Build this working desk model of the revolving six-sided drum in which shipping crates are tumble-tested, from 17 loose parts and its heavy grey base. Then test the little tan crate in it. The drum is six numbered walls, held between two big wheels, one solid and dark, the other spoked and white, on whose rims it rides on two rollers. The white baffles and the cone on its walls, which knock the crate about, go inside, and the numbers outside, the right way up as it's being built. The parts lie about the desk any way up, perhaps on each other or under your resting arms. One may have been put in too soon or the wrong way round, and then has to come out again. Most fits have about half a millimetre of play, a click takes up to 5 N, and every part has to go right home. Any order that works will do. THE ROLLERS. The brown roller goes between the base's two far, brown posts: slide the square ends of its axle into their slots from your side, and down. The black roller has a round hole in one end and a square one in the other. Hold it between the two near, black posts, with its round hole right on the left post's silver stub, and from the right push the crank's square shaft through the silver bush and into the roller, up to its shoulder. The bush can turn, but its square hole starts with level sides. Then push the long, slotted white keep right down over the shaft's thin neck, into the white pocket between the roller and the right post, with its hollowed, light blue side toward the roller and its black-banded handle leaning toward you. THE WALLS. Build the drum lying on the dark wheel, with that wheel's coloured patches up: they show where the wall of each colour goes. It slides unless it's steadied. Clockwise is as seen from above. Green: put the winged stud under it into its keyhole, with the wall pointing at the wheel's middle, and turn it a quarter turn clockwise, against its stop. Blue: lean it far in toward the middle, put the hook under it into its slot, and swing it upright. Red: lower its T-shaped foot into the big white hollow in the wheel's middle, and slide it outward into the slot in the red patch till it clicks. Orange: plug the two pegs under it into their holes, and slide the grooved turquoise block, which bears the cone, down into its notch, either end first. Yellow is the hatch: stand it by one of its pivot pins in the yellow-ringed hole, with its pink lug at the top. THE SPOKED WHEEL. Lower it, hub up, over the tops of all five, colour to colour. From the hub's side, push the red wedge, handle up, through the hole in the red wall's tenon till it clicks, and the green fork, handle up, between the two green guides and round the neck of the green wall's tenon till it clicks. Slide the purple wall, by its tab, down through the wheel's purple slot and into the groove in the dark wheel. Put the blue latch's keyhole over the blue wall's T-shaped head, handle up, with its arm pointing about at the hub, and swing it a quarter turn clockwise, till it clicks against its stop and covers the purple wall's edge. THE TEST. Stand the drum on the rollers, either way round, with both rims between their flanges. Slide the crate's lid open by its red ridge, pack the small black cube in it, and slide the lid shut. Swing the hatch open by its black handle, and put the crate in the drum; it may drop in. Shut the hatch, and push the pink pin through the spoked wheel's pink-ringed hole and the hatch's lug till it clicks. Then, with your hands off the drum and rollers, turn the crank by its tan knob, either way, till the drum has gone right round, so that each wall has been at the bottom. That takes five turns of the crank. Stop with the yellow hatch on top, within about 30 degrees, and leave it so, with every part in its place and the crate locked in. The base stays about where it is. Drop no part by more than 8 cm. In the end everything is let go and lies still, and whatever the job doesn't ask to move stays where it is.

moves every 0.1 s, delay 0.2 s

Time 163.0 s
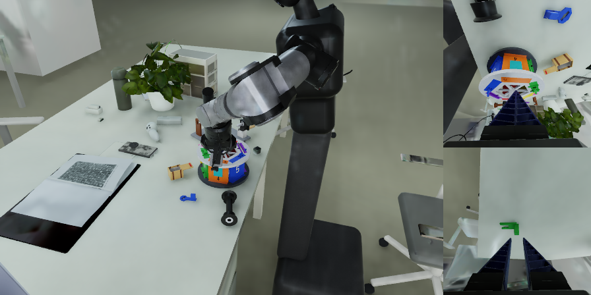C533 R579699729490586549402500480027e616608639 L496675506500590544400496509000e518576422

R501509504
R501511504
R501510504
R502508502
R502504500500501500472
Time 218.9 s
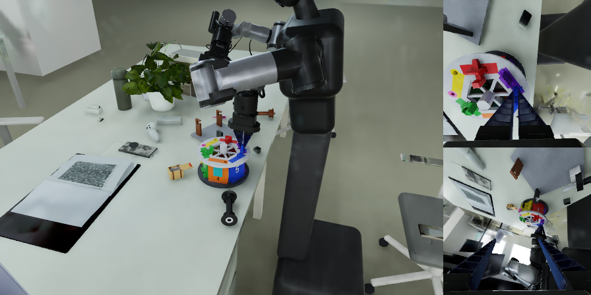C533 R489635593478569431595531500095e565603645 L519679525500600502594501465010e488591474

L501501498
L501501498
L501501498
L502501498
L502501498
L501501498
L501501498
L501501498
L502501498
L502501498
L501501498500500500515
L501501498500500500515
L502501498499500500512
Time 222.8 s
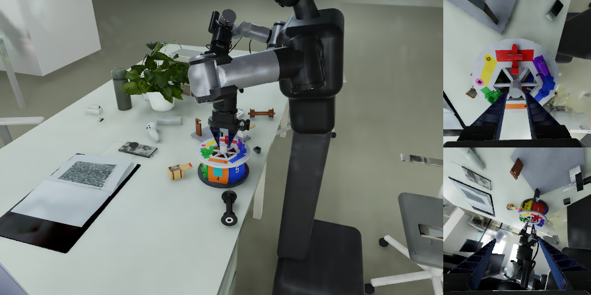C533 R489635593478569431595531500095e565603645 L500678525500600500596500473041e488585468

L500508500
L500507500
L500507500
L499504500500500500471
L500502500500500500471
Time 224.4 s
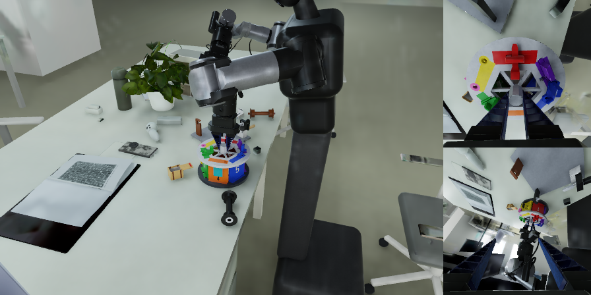C533 R489635593478569431595531500095e565603645 L501682525500600500597500474028e488588468

L503496500500475500490
L503497501501472500490
L503498500500472500490
L502498500500472501490
L503498501500472501490
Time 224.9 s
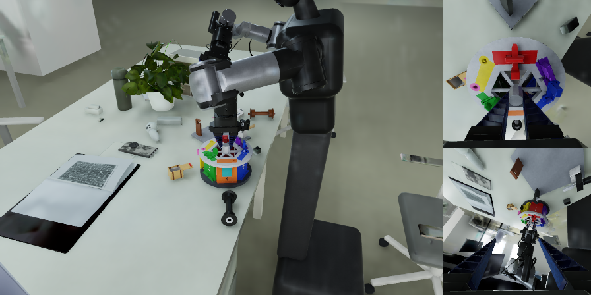C533 R489635593478569431595531500095e565603645 L502681524501600500599499515028e489589467

L502498502501473500490
L500498502501473500490
L498498501500472501490
L498498501500471501490
L498498501501472501490
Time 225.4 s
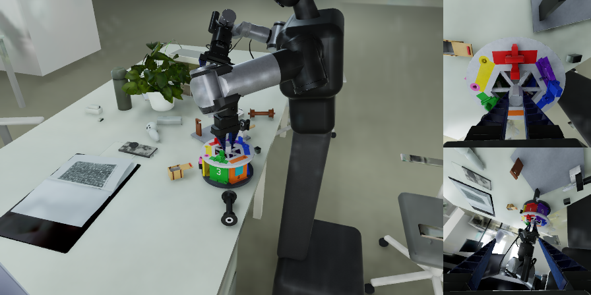C533 R489635593478569431595531500095e565603645 L504681524501600500578500562028e490592465

L498498501501472500490
L498498501500472500490
L498498502500472500490
L498498502500472501490
L498498501501472501490
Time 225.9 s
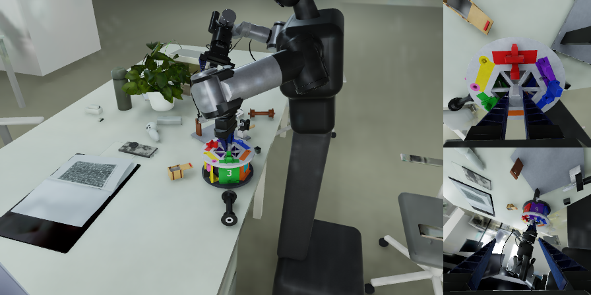C533 R489635593478569431595531500095e565603645 L504681524501600500536500593028e491595463

L498497501501472501490
L499497501500472500490
L499498502500472500490
L499498502501472501490
L498498502501472501490
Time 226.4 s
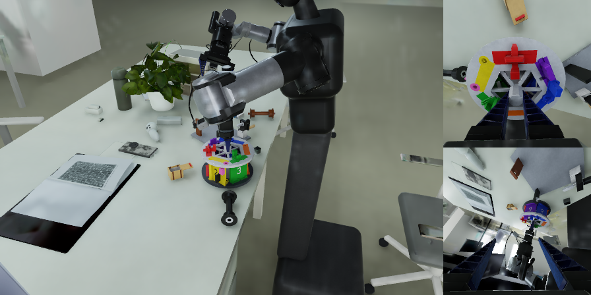C533 R489635593478569431595531500095e565603645 L503681523501600499483501598028e493597461

L499498501500472500490
L498500501500475501490
L498501502501478501490
L500501502501489500490
L499501501
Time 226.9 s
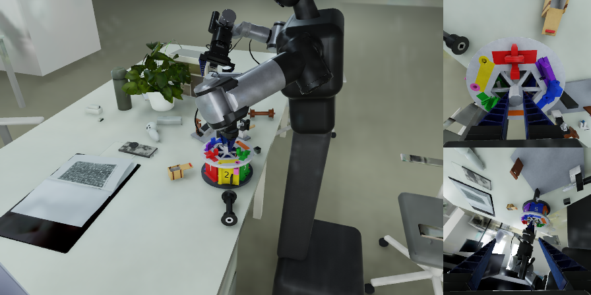C533 R489635593478569431595531500095e565603645 L503682523500600499439501579028e494600459

hold
hold
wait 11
R510509508505496503460 L498500501500500501514
R519518516510491506460 L498500501500500501514
R531529524514486509460 L499494500500499500511
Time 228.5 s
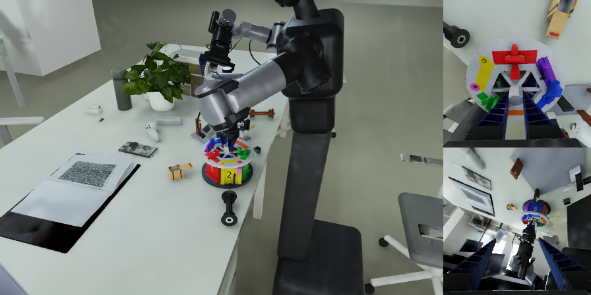C533 R490636594478570432594533503082e567602646 L503682524500600500437500578030e494600458

R536534528517482510476 L500487500
R540537531518481509488 L498479501
R539536530517480509500 L499475501
R540537530517479507500 L499480501
R539536529517479506500 L498487501
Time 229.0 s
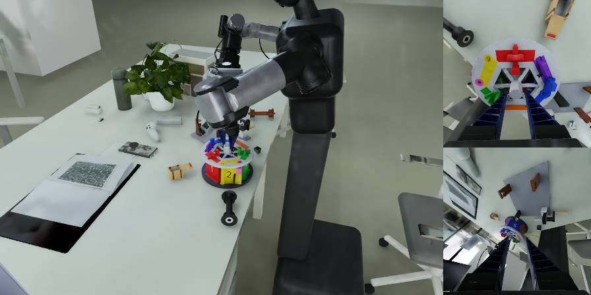C533 R507653609483585450580542543038e579601649 L504675524501600499436501577041e494598458

R539536530516478505500 L499494500
R540536530516477504500 L499497500
R540536530515477503500
R541537528515477502500
R541538528515477500500
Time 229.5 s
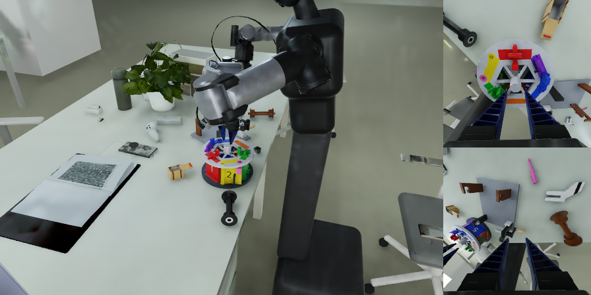C533 R526671625490595472549530582038e592598651 L503672524500600500436500577041e493596458

R541537527514476499500
R541537528513475498500
R542537528513475497500
R531526519509483497500
R520516509505491498500
